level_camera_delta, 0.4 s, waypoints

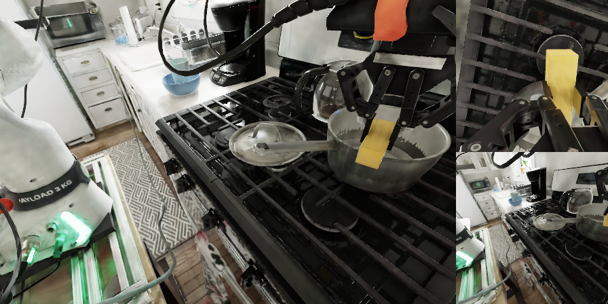R 186 192 252, -1 100 0, -77 0 64, 27. Camera 385, -7 62 78, 99 11 0

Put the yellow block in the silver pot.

R558513578499542500473
